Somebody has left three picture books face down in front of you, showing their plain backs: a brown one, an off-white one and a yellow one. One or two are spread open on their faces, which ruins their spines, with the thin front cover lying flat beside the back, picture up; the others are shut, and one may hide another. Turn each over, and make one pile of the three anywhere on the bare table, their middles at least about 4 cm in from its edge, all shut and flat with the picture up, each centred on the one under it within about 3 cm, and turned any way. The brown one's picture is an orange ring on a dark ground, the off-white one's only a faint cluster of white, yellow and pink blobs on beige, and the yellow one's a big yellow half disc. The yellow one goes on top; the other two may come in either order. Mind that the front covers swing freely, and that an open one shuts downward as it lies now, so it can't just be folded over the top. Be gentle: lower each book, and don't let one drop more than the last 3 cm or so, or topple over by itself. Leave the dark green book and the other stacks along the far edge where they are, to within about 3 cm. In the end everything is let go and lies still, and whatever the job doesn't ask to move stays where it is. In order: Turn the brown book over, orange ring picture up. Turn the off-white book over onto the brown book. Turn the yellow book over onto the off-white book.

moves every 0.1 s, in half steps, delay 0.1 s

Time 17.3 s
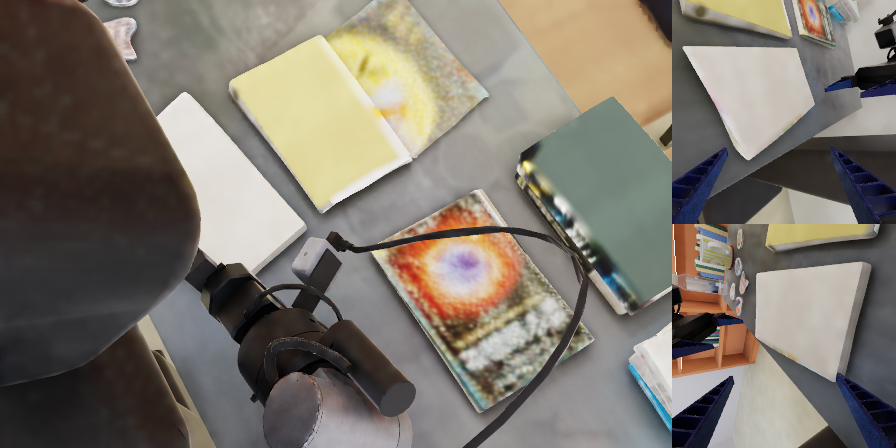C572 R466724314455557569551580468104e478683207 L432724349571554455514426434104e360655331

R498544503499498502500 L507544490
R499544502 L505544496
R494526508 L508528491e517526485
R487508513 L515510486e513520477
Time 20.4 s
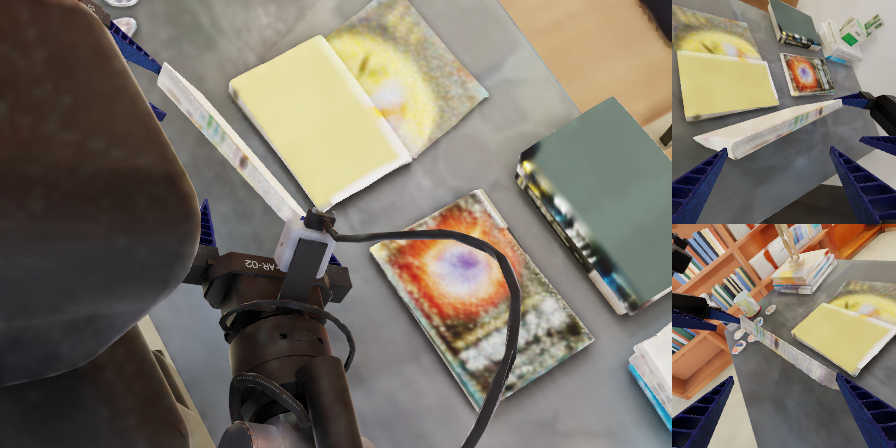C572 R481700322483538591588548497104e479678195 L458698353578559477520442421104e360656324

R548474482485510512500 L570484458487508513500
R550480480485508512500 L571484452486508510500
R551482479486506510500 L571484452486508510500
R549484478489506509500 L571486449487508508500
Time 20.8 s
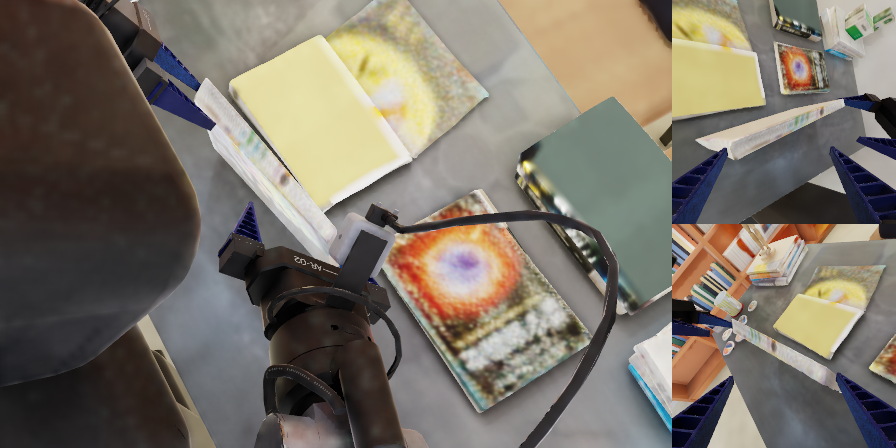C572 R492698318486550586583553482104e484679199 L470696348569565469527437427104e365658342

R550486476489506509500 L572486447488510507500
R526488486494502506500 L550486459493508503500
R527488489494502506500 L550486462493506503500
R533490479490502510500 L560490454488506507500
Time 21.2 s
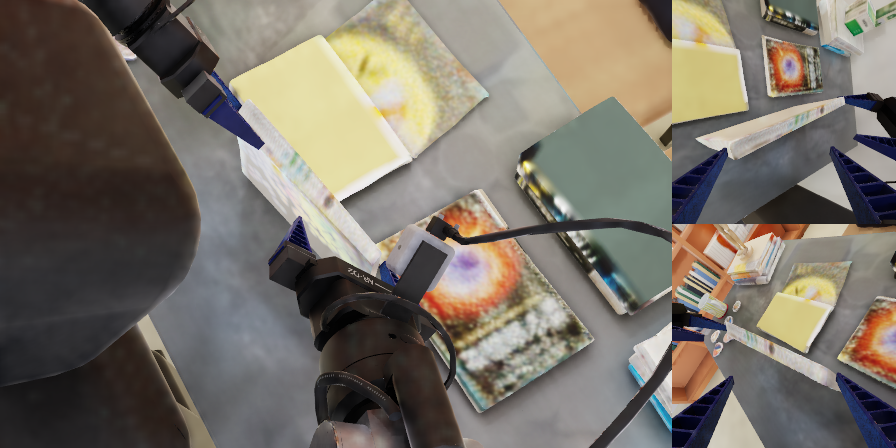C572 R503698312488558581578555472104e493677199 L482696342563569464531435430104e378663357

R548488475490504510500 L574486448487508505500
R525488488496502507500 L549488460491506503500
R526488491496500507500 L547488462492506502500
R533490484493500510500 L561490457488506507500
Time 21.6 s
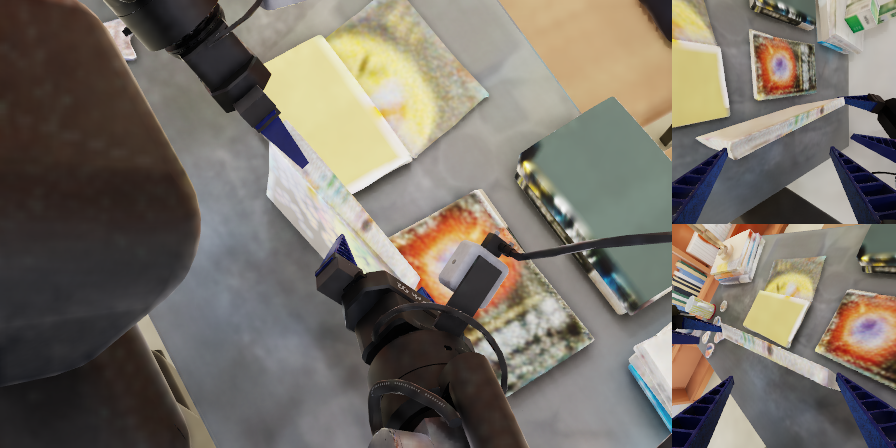C572 R513698306488564576575556465104e500674199 L492697336557571459534434434104e393667365

R548490479490504510500e535486509 L575486450488506507500
R526490491494502508500e520494509 L550486462492504502500
R527490492496500507500 L549488463490504500500
R535492485493500510500 L562492458487504505500
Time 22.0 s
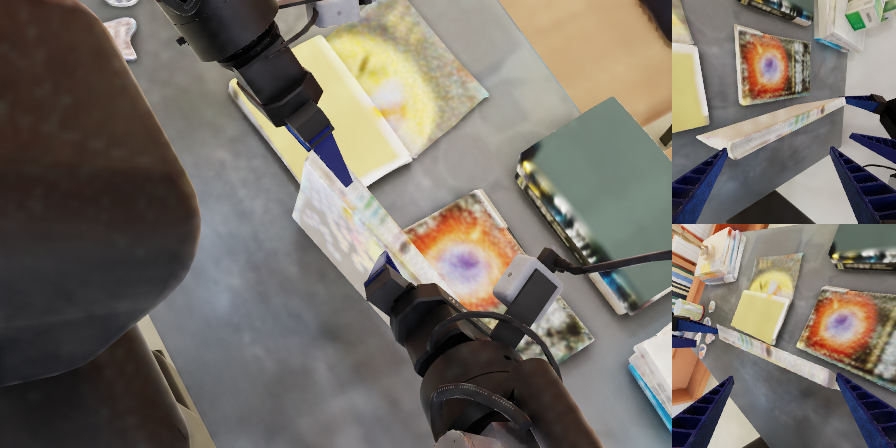C572 R522698302488569572571556458104e506671200 L501697331553572455537433436104e406669369

R548494482490502510500 L576488452486504507500
R526492494494502508500 L552488463491504503500
R528492495492500509500 L552488465489504505500
R537496489489500512500 L565492462486502510500
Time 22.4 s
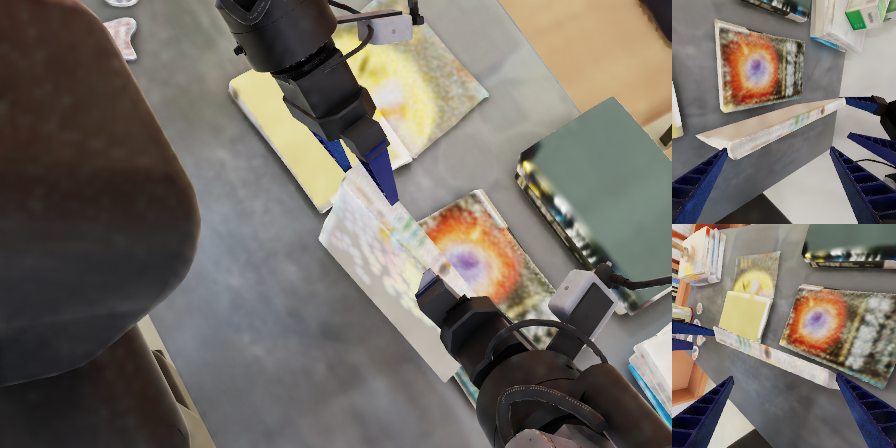C572 R532698296486575565567556450104e514667202 L513698326546573449542432440104e423670369

R551498486487502513500 L576490455483504510500
R527496496492500509500 L551488464488504504500
R529500503488500511500 L552492473484502509500
R541508504479500517500 L564500473480502515500
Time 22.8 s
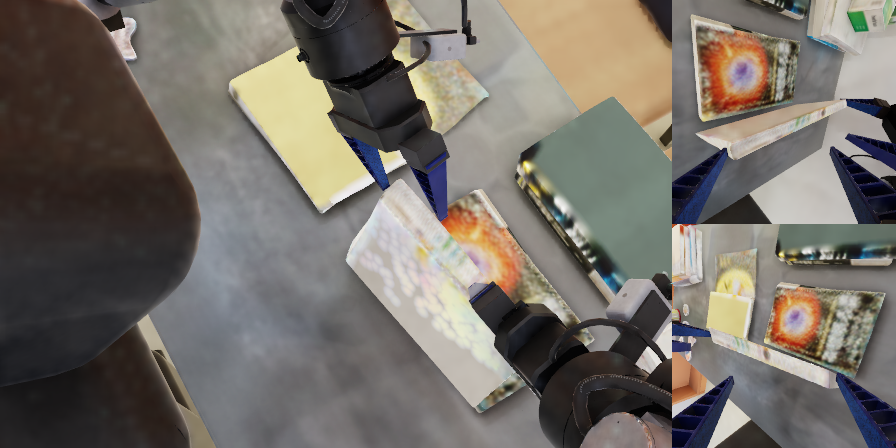C572 R542699293484580558562554443104e521662205 L522699322540573444547431445104e435669367

R532502507487500513500e547456530 L555494477485502512500
R529504529e534466525 L548498501493500503500
R537514545 L554504520
R542520552 L560512526502500489500
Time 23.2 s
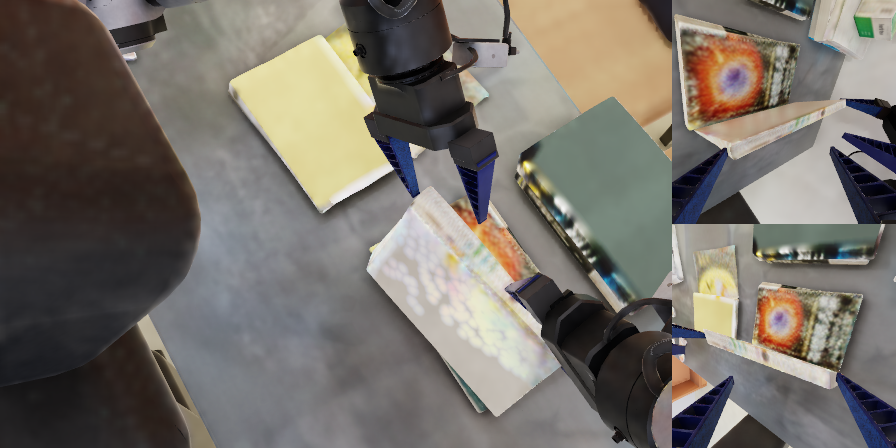C572 R551702294479584550559552438104e529655212 L532701323534572439553432449104e446666365

R540526551504498501500 L558518525507500483500
R531532547506498499500 L545526516515500474500
R522532542507500497500 L534528506520500467500
R512536532507500497500 L521530495521502466500
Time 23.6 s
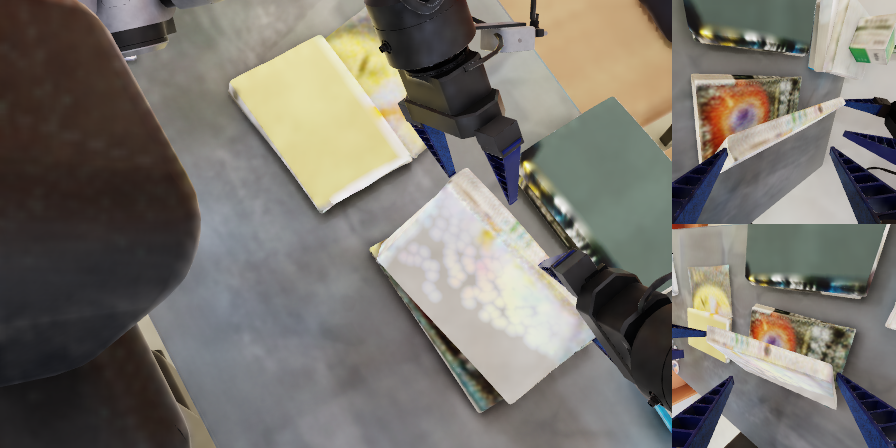C572 R560709301481584551560552439104e532654222 L541707330544572447544431443104e448666364

R506536531507498497500 L514534490521502466500
R500542524506498499500 L508540484521502469500
R497544522506498499500 L503544481520502470500
R492542519506498499500 L500542476515504474500
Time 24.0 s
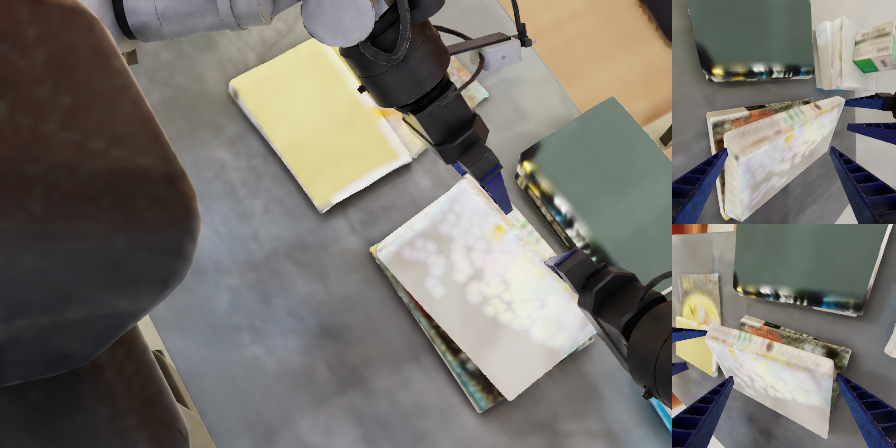C572 R564719304484583553562551440104e530656226 L544718332562568461527435429104e437674360

R489540517506498499500 L496540473510504478500
R488536514 L498534474507502483500
R487534513 L498530474505502489500
R498518499 L488512492502504494500
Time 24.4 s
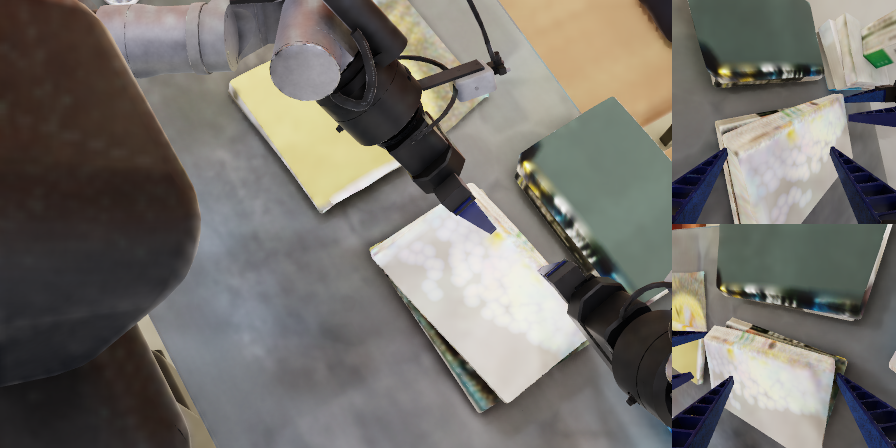C572 R564728304485583554563550441104e529658227 L542727331569564466519439423104e429678356

R510502485 L479500510
R518478481 L481478521
R521466476 L485466526
R513456487 L493454514
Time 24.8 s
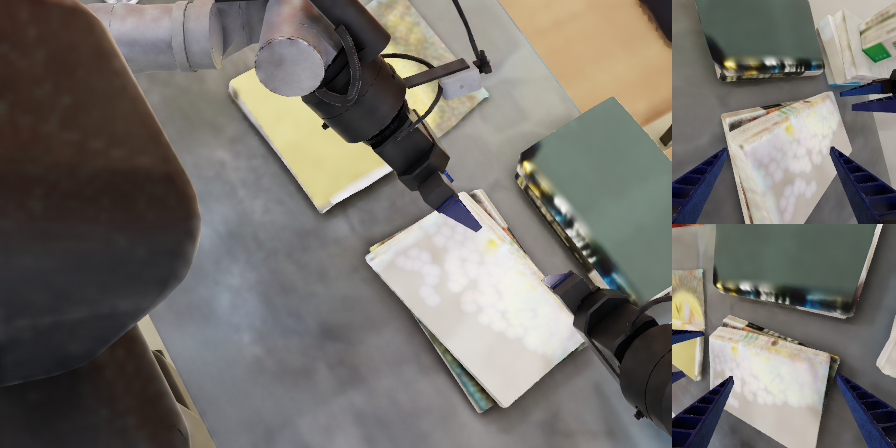C572 R566725301483582555562552442104e530657226 L539724333569563464517438424104e426678357

R506452494 L496452507
R503468499 L499468502
R503488499 L503486502
L502498504
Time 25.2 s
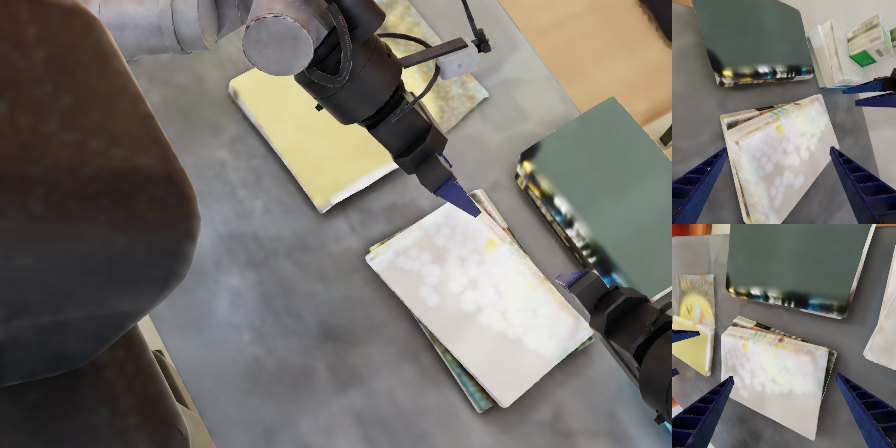C572 R567719300483581556563552442104e531656224 L538718334569563464517437424104e425677360

L502498504
L502498501
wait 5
R483484518 L485494519499500502500
R464470536503502499500 L470490537498500503500
R456466543 L462492545498500506500
R454472543 L461494544498502506500
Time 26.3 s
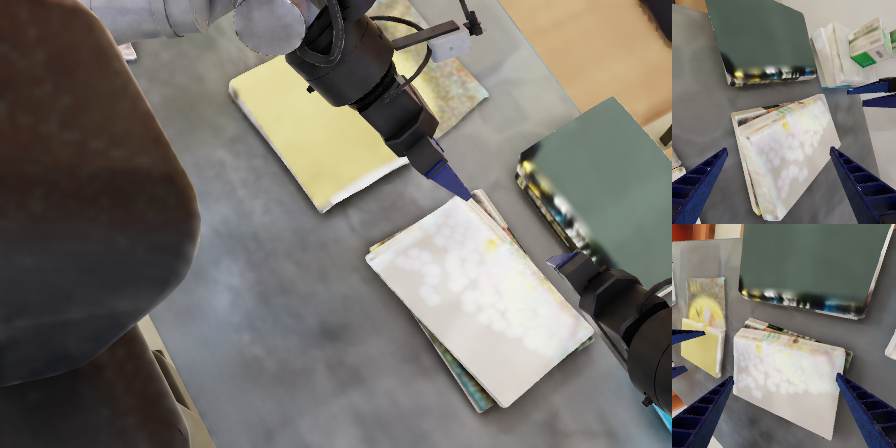C572 R563715305484581556562553441104e530656224 L534716339568564464518438424104e423675362

R450474548503500499500 L460494545497502505500
R447478549 L459496547
R449484547 L457500548498500506500
R446486551503500499500 L455500549498502506500
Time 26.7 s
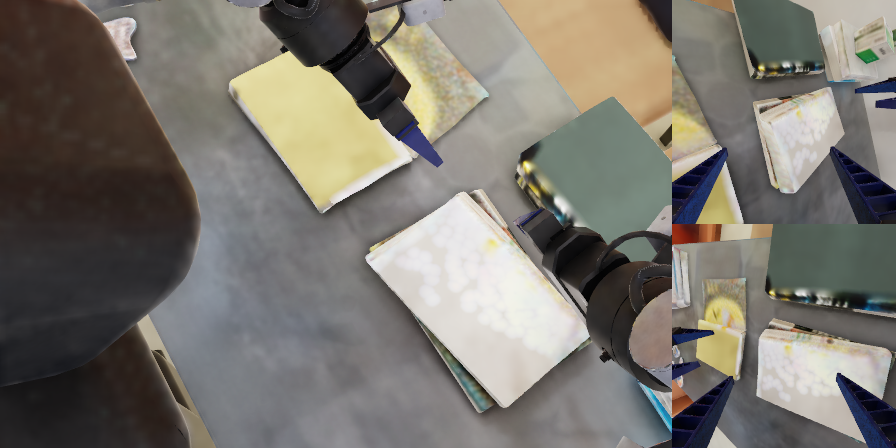C572 R554709314485580557561553441104e529658225 L526715347566565462519437425104e417672367

R448486552 L456500550498502506500
R446494551 L455506552498500506500
R447498553501500498500 L455506552497500505500
R447498553e479522534 L455506549496500507500
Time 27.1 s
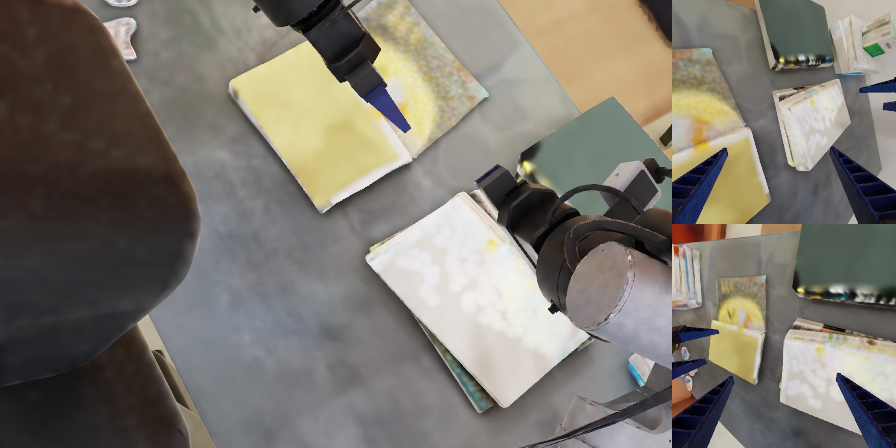C572 R542707325486580558560554441104e526661230 L517714359562567459519437425104e412668371

R445504552503500499500e476524535 L455508552498500506500
R445508552 L455510552498500506500
R447514549502500501500 L456514550497500505500
R447518549 L457516548497500505500
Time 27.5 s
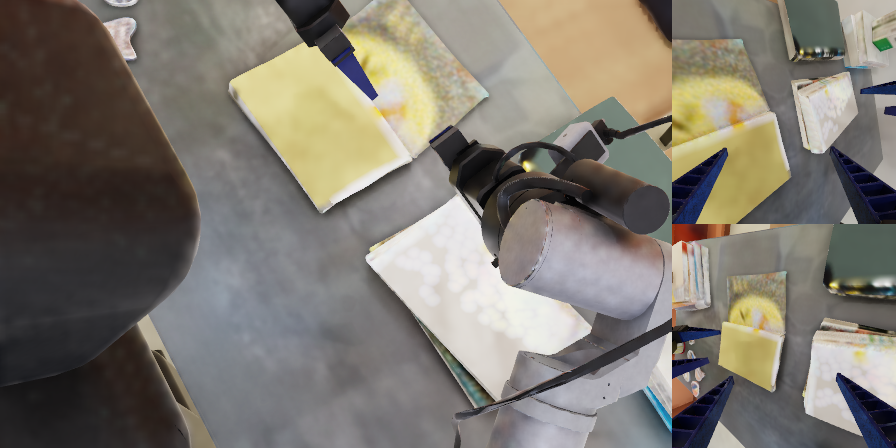C572 R533708334487579559560554441104e523665236 L509715367560568458520437425104e409666373

R447524549503502499500 L455518549497498508500
R450528546 L457518546498500506500
R451534544 L461520544497500505500
R455540542502500501500 L462524542497500505500
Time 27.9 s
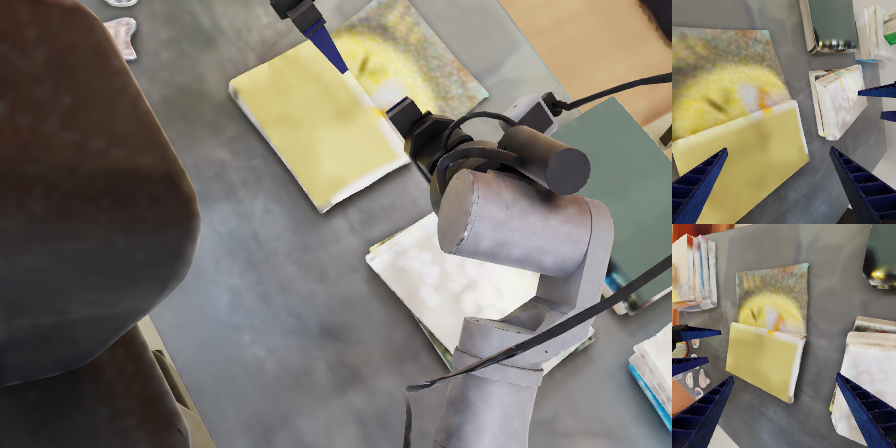C572 R524713344488579561559555441104e518668242 L501719377557570457522436426104e408663375

R458540537 L468520541497500505500
R474528521 L480512525
R480524515e504494505 L486510517
R483526518500502500500e507492504 L485512514
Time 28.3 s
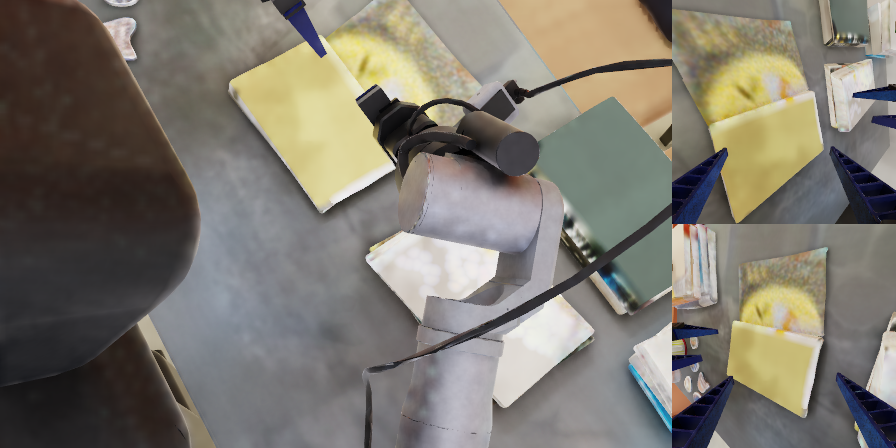C572 R517719350487578561559556441104e514670246 L495722383555571456523436427104e408662376

R484528513 L487514515498500503500
R488524511 L489510512
R486518510 L492508509
R488516507e506494502 L491508506
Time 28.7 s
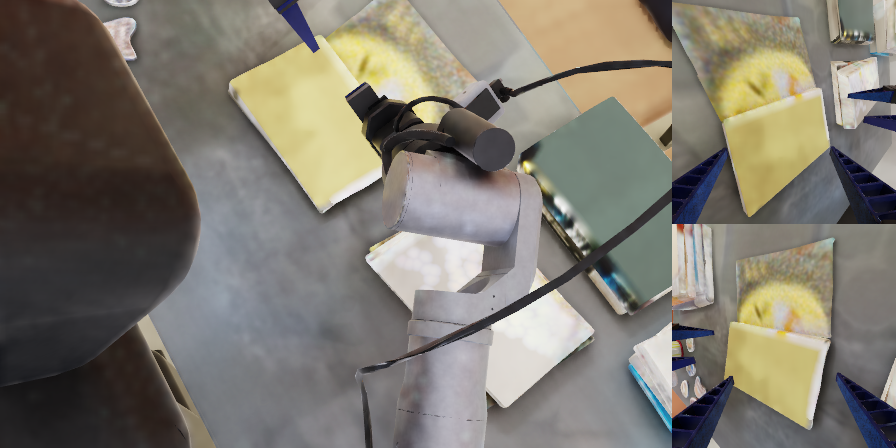C572 R514724353488578561558556441104e515669248 L493725386554571455524436427104e410661377

R490514508e512490501 L494506506
R497512505 L496504507
R494512506 L494504506
R491510506502502501500 L494504506499500502500
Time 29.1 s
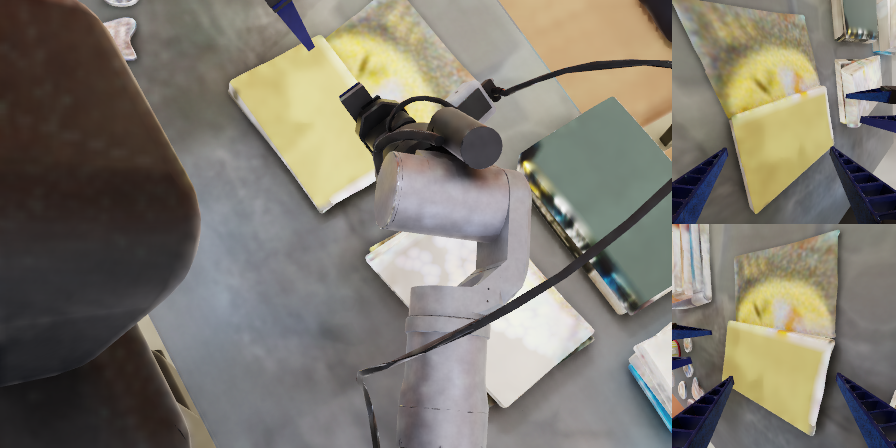C572 R513726354488578561558556441104e516668248 L492726387554571455524436427104e410661377

R491508506 L495504504
R493506503e510492500
R496502502e513488502
hold
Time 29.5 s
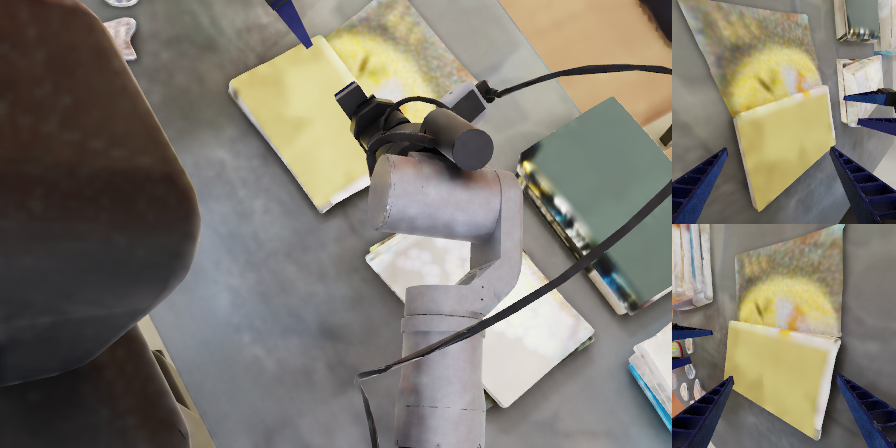C572 R512727355488577562557557441104e516668249 L491726388553572455525436427104e410661377

hold
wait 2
R499516502500498500500 L502514494
R498530503500496500500 L503526488500498500500
R496538502 L503534488
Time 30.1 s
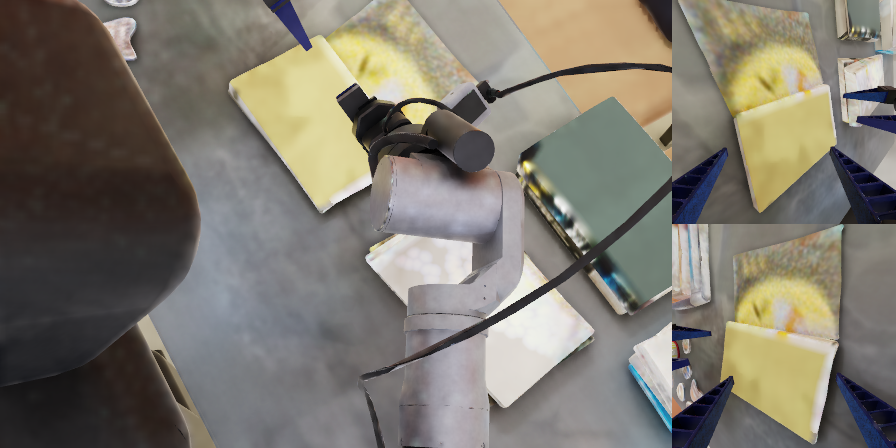C572 R512729356488577562559556442104e516667249 L491728387554572455525436427104e411662377

R497538501 L500536493
R491522506e502492511 L504524491
R487508515e508486517 L511508483
R492498516 L511500483
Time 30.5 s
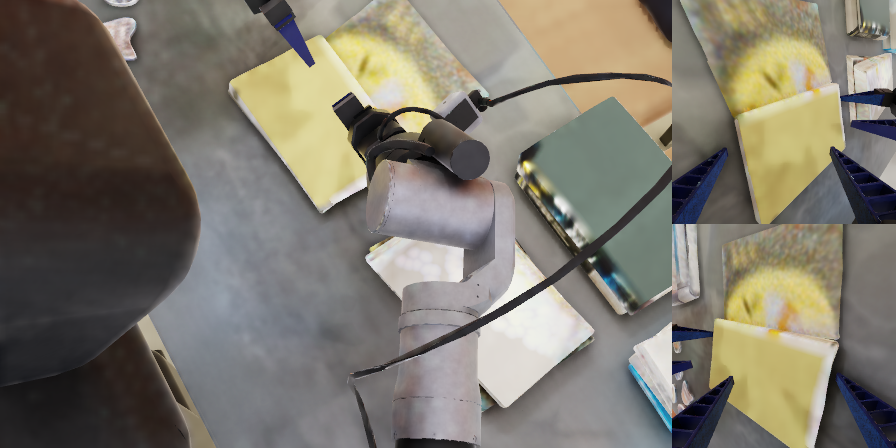C572 R511735357487577562558557442104e515667251 L492733385554572455525436428104e412664375

R492500512 L508502484
R491498513 L506502487
R490498515 L507502486
R486496517 L508502481
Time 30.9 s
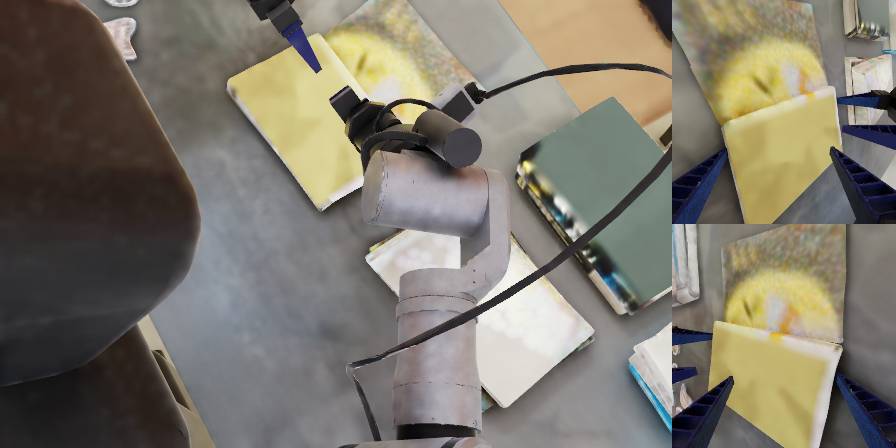C572 R511735359488578561559555441104e516665253 L494733384554572457526437427104e411664374

R482494519e509484516 L510500478
R484466516500496514500e522470517 L508478477493500503500
R485438512500494529500 L506454477491500506500
R492416512501498534500 L506434477491504506500
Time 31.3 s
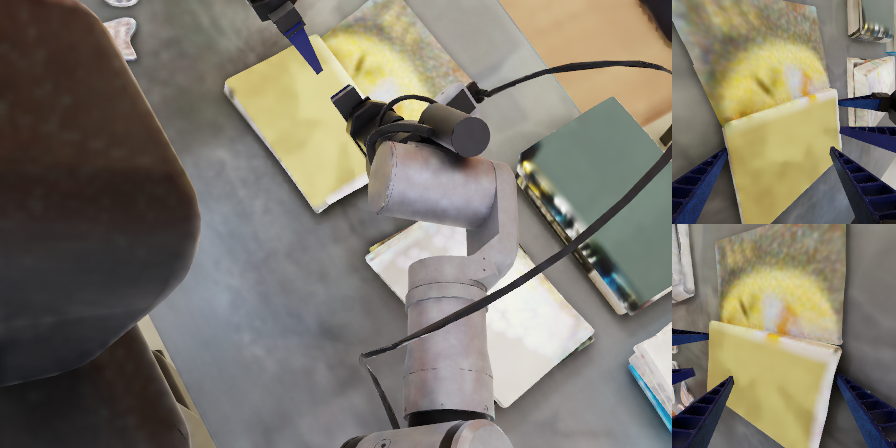C572 R510734358482580558556557439104e518663255 L493731383552574457530437428104e410664375

R494414508500500536500 L507428476489504505500
R492418502501500537500 L504430473489504505500
R491422496501500537500 L499432470489502505500
R490426490499500538500 L495434468489502505500
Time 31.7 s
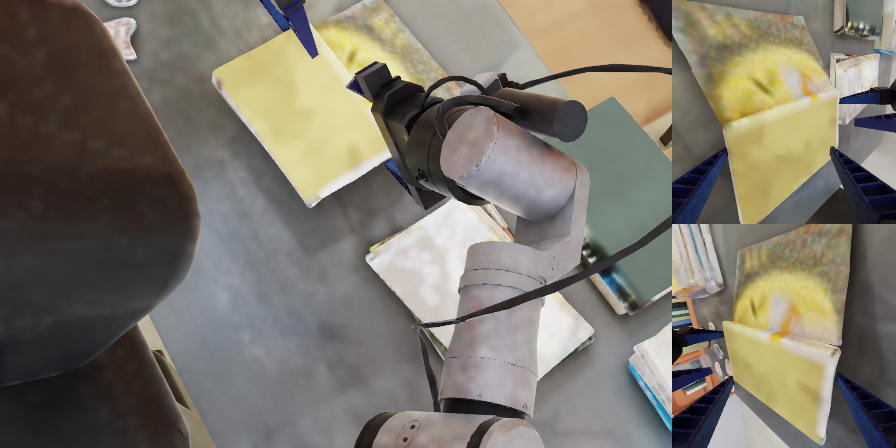C572 R510720355462574555540567438104e521657257 L492719381546575453534436432104e409659378

R491426489499502538500 L490436469491504506500
R489430488499504538500 L488442468490504508500
R490436486497504537500 L488444468490502508500
R491442484497506537500 L490446469491502506500
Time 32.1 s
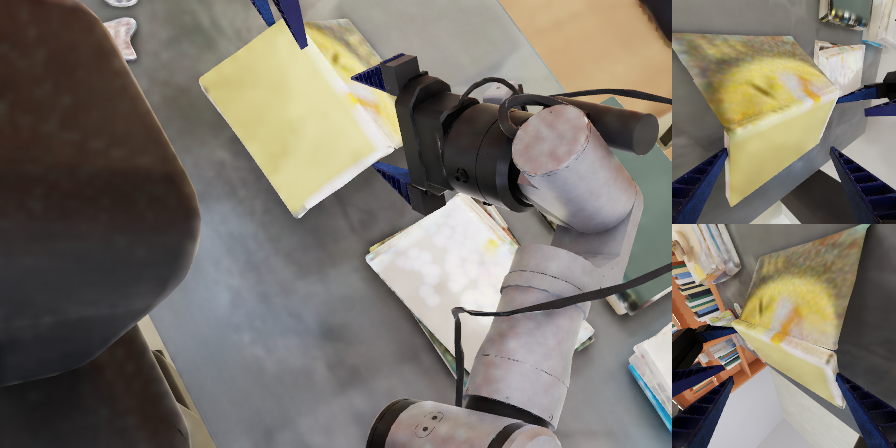C572 R508708351444564553521573434104e523654257 L488708376540575448539434435104e407656381

R493446486497508537500e512490493 L488448468493502507500
R494466494500504522500e509492494 L494470477495502504500
R498486503 L503486485
R496490507 L504494491
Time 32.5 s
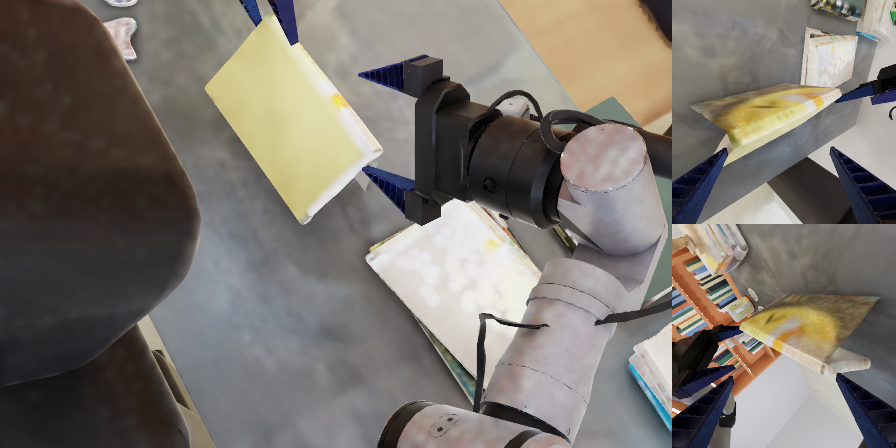C572 R507701347435554553505573432104e525653256 L486701373536575445542434437104e406653382

R494490508 L504496491
R494490508 L506496492
R494490508 L506494492e496494502
R494490508 L506494492e496494502
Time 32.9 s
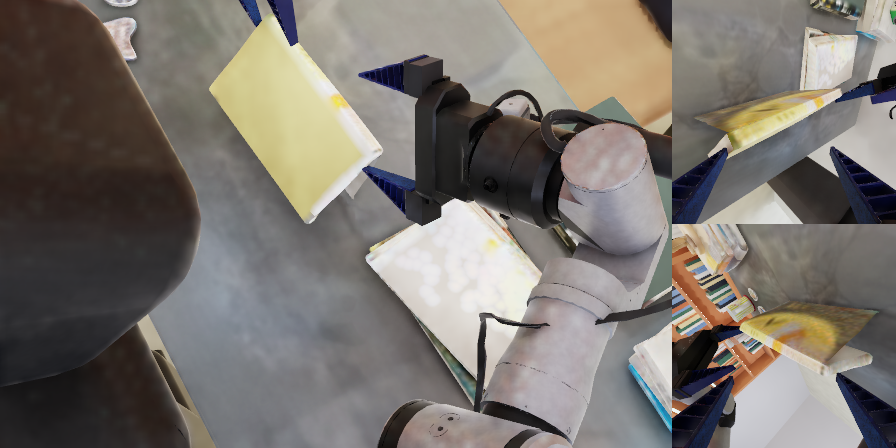C572 R508701347435554553505573432104e525653256 L486701373536575445542434437104e406653382

R494490508 L506494492
R494490508 L506496492
R494490508 L506496492
R498464503511498488500 L508470484502498482500
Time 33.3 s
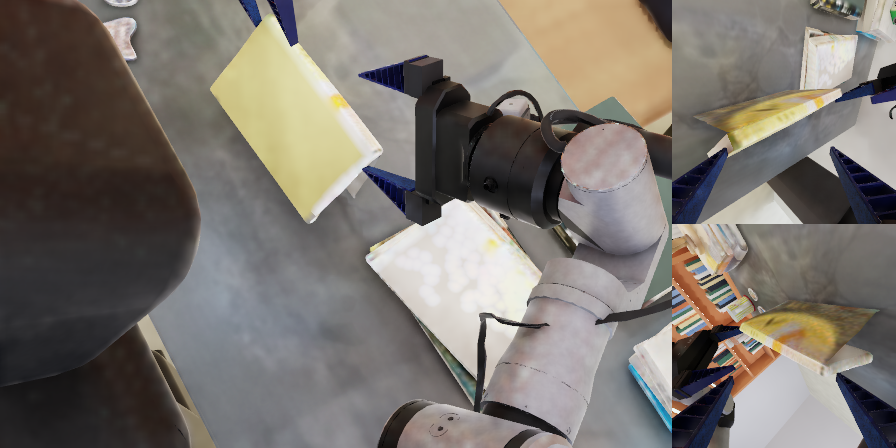C572 R508701347435555553505573432104e526653255 L486701372536575445542434437104e405652382

R499438497517496475500 L512444475507498468500
R512432486522490471500 L521438459509496462500
R522440479522486471500 L532448449509494462500
R537452474522486474500 L540460438509492465500
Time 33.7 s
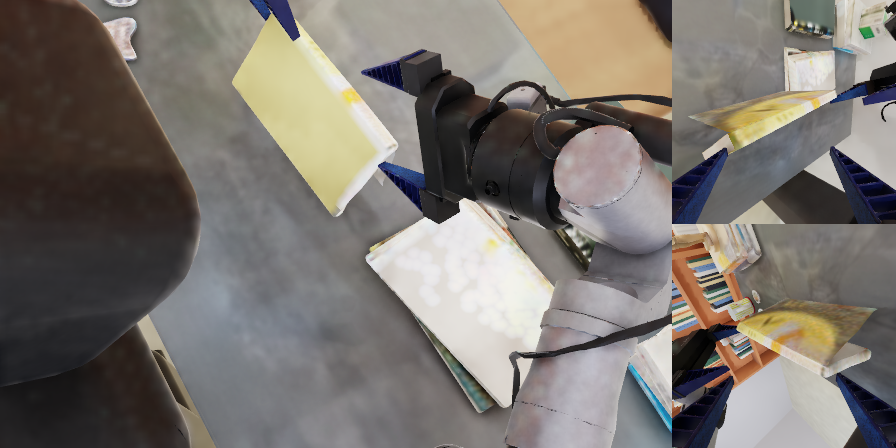C572 R511693344443560556521577439104e530652247 L489693369552570452531432434104e396654378

R541460472521484476500 L546468432510492468500
R527472482515490486500 L535476444504496476500
R527476482515490488500 L535480444505496479500
R534476475517486485500 L545484437507494476500
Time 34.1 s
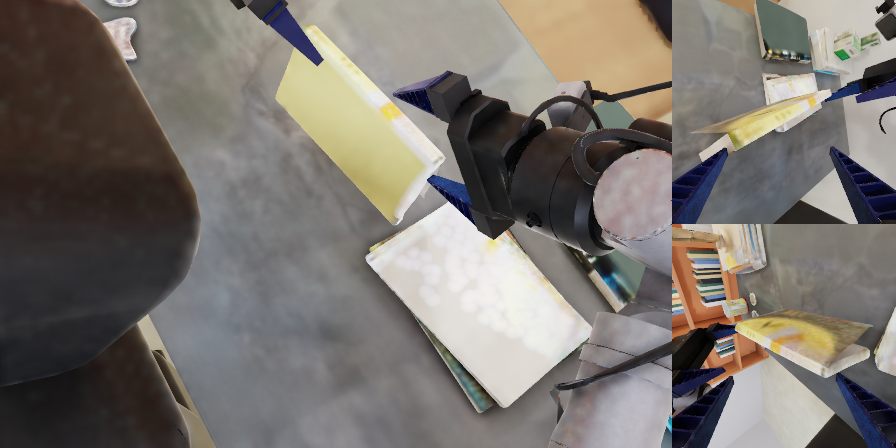C572 R521688336448563558541578452104e534649240 L497688360569562463523432430104e390661370

R537478474516488487500 L542484432506496477500
R534482475518488488500 L542486432506496477500
R540486469518488488500 L548488429508496477500
R540488469517488490500 L547490428506498477500
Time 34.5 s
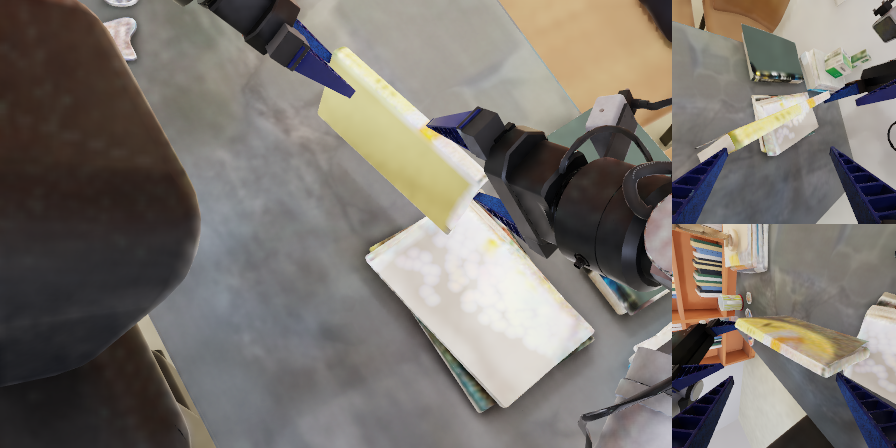C572 R530687329451564559552576462104e535647235 L505688352578556471519435426104e390667363

R539492471518488488500e498504484 L545490427508498477500e515550438
R540494466518488488500e497506483 L549494424508496477500e519552426
R540496466518490488500 L547492423507498476500
R540500466521490487500 L544496424508500477500
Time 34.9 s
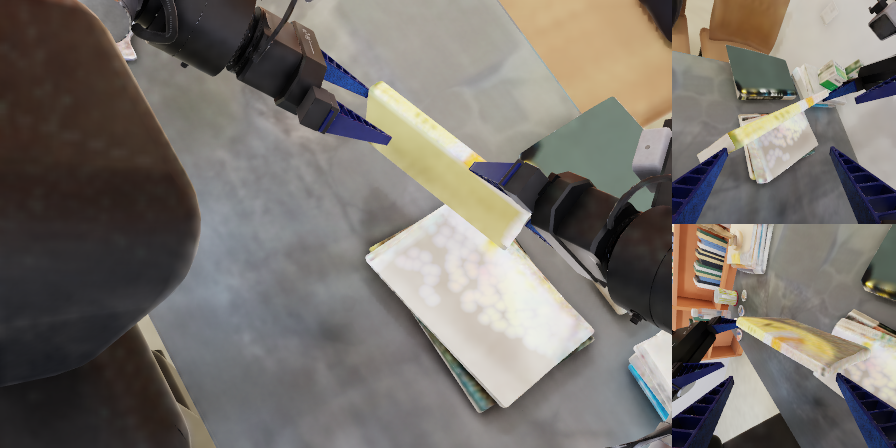C572 R543688320454562563565572476104e535647230 L515690340587546481513441420104e393677349

R538504465521490487500 L546500422511502476500
R531504468518492491500 L542498427510502478500
R525508466522492489500 L539506432510504478500
R526512462527492485500 L540512430515506474500
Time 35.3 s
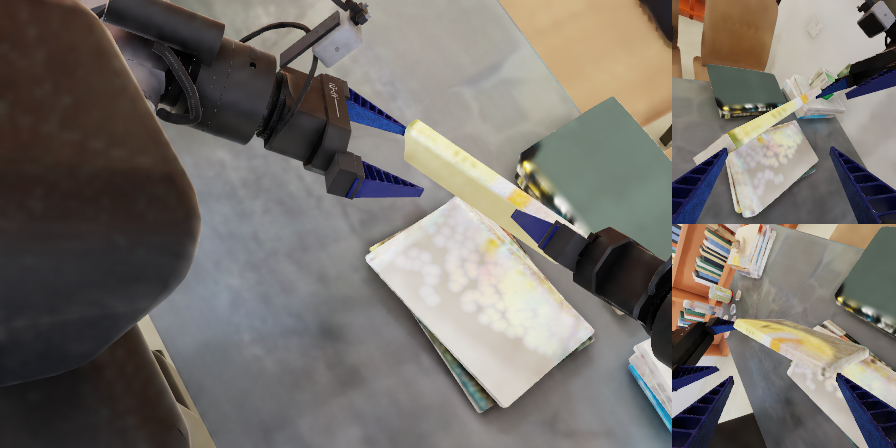C572 R552691312457560568573567487104e535648225 L522692331592536486507449414104e394682338

R512508475518494491500 L528510444510506482500
R500514478518496491500 L515516450510508482500
R498520474527496485500 L514522451517510475500
R473524458516498494500 L488528436509508487500
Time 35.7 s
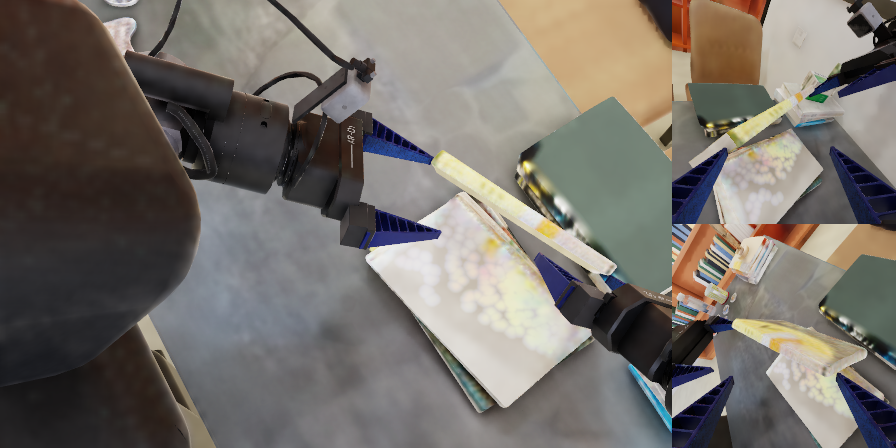C572 R558695304463555575581559497104e532651217 L527697322596525486497460408104e394682332

R452516453506496502500 L467520432
R449514458499496504500 L466510436488500504500
R453518463494498508500 L472508442479498510500
R459518475490496510500 L481508456472498517500e491498477
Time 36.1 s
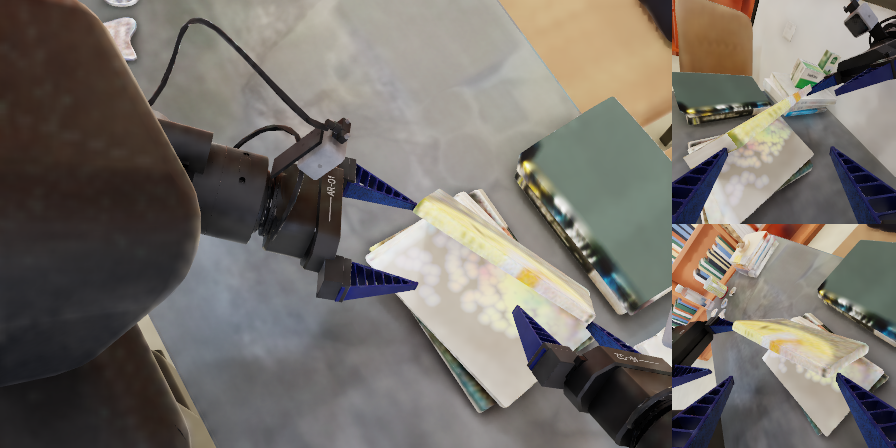C572 R552701294464554577581558497104e526656206 L521702312596525485496459409104e388681326

R465516484488496511500 L489506466467498521500e504502493
R470516491485496512500 L496504478469500520500
R472518495484496513500 L500504483467500521500
R476520500484496513500 L505504489467498521500
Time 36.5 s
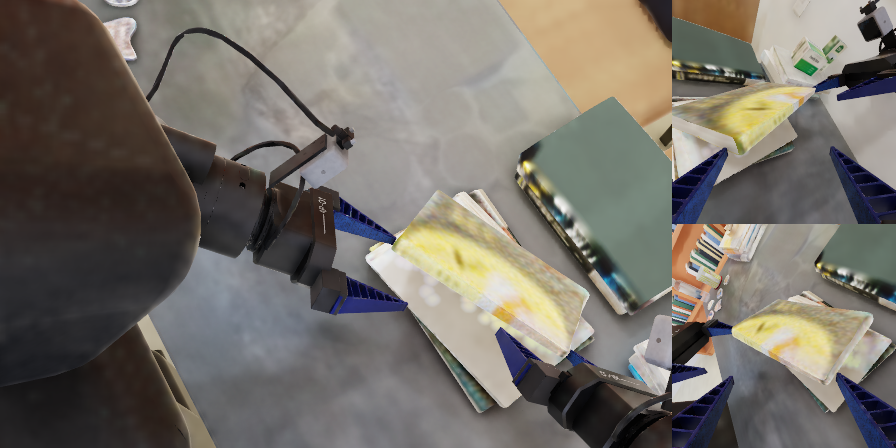C572 R549705289462559571578562490104e526655204 L518707307591537479506440420104e389681324

R477522501484496513500 L507504493469498520500
R478526507485498514500 L511510498469498520500e533512537
R480530508487498513500 L513516499468498522500e536510551
R481534511487496513500 L512524501472500520500
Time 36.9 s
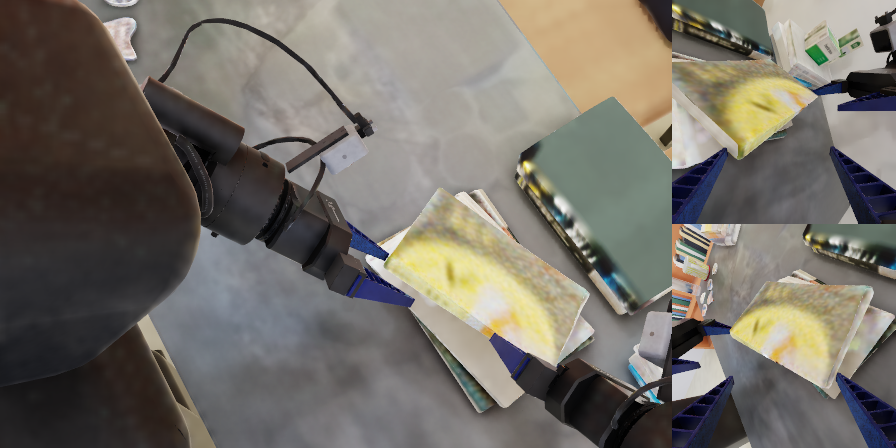C572 R548713288458566562572566480104e528655210 L519712306583548471522425438104e395683328

R484536513487496513500 L513528502472500517500
R484534516490498510500 L514530505477498513500
R484532516493498510500 L514528505483498510500e525500538
R498518503498496506500 L499510509491500503500e502492540
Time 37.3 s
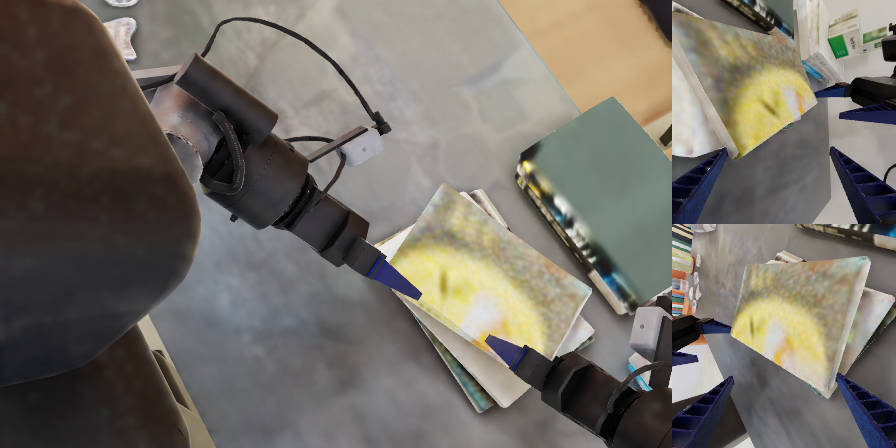C572 R548721288454569556569568473104e530654217 L520720308577553464532419451104e400684335

R512500493 L484494513
R526478486 L474476516
R531466482 L469468525
R526454486 L479452517
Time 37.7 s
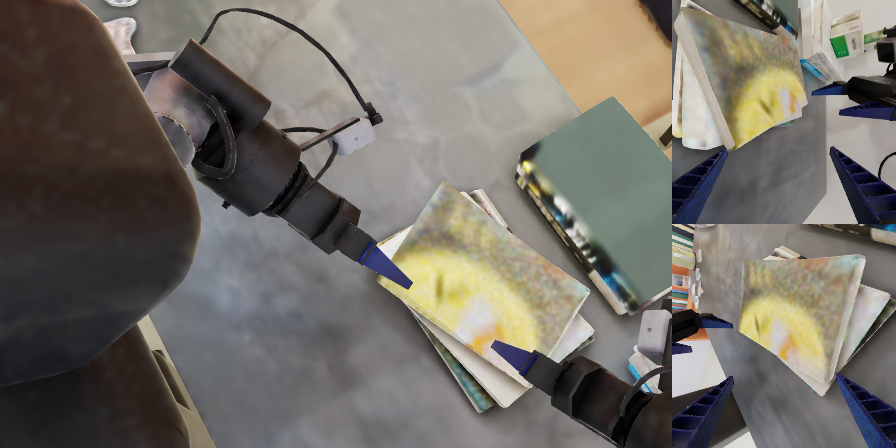C572 R550719287451567556568569476104e532653221 L516717311577551462531418452104e398682340

R518446491 L485446512
R511442495 L493442507
R507442497 L496444507
R503466499 L499464504
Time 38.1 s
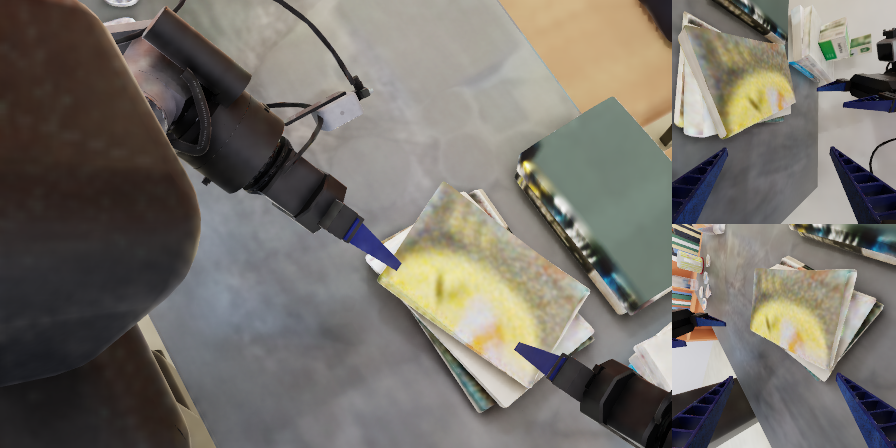C572 R553708285452567556568569475104e534649218 L513706312577552462531418452104e396681342

R502488501 L502486504
hold
hold
hold
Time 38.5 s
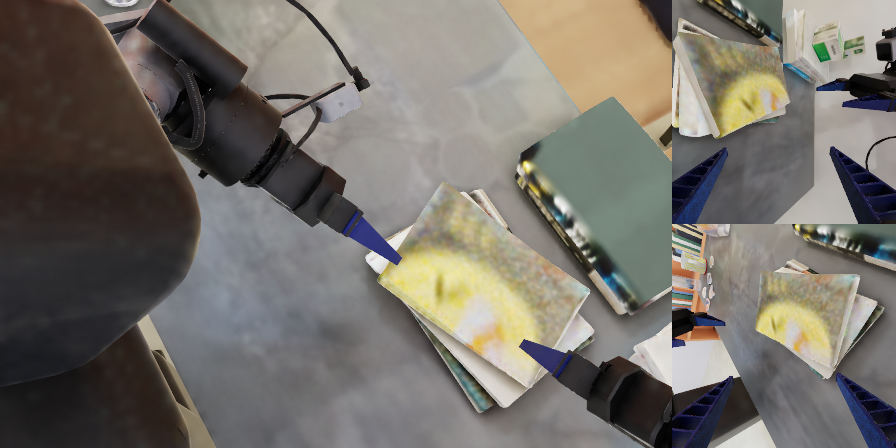C572 R553706285452567556568569476104e534648217 L513704312577551462531418452104e396681343

hold
hold
hold
hold
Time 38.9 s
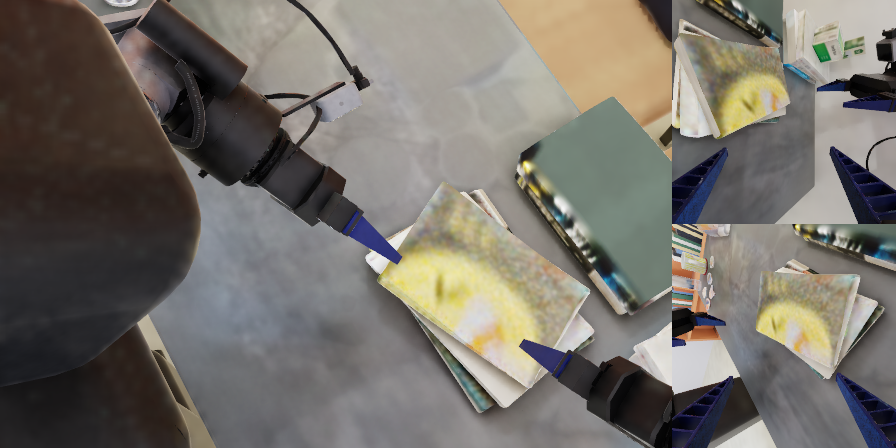C572 R553706285452567556568569476104e534648217 L513704313577551462531418452104e396681343

hold
hold
hold
hold
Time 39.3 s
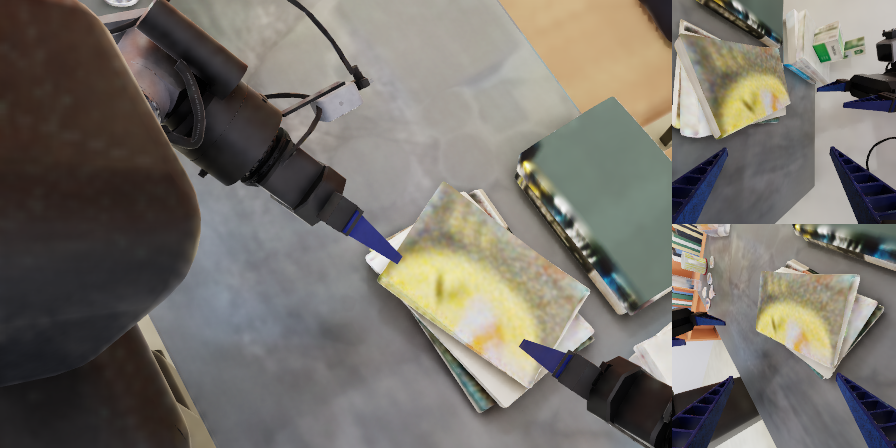C572 R553706285452567556568569476104e534648217 L513704313577551462531418452104e396681343

hold
hold
hold
hold
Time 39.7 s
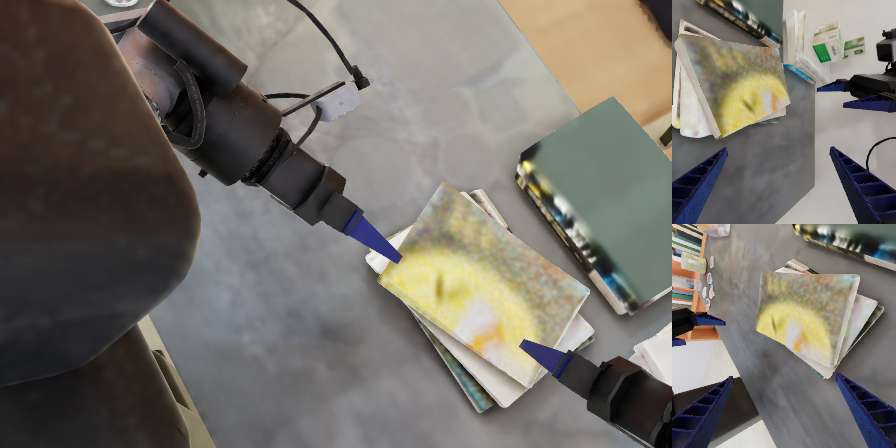C572 R553706285452567556568569476104e534648217 L513704313577551462531418452104e396681343

done
